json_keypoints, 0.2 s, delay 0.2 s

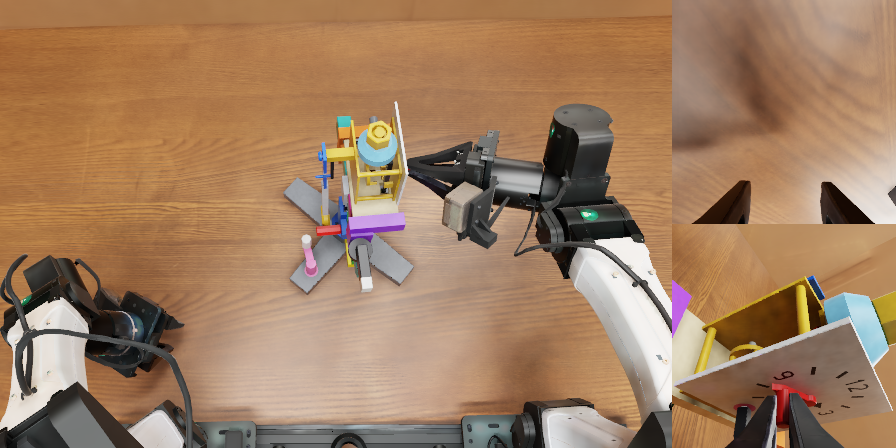R 321 -71 277, 28 94 -20, 50 3 86, 8. L 159 278 51, 11 -40 -91, 87 -41 28, 36. Camera 21 36 913, 34 -1 -94, -2 -100 0
{"right": {"points": [287.0, -183.9, 300.4, 313.8, -71.6, 265.0, 327.7, -70.8, 288.8]}, "left": {"points": [146.1, 326.2, 160.5, 183.2, 267.0, 59.0, 134.4, 290.0, 43.3]}}

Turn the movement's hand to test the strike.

{"right": {"points": [291.5, -185.0, 310.8, 312.9, -72.8, 272.5, 326.1, -72.0, 287.5]}, "left": {"points": [146.1, 326.2, 160.5, 183.1, 266.9, 59.0, 134.4, 289.9, 43.3]}}
